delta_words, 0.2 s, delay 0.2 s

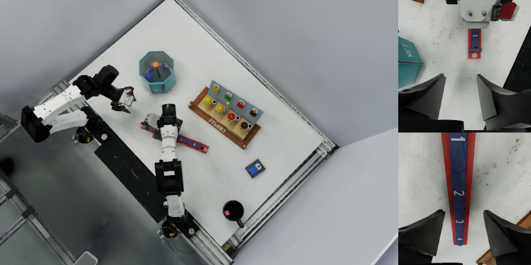R -126 1443 319, -20 97 10, 36 -3 93, 67. L -309 1342 427, 71 64 -29, -38 0 -93, 57. Camera 1487, 0 98 22, 100 0 0

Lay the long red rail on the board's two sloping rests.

R left 4 down 24 near 7 tipnear 2 L open 1
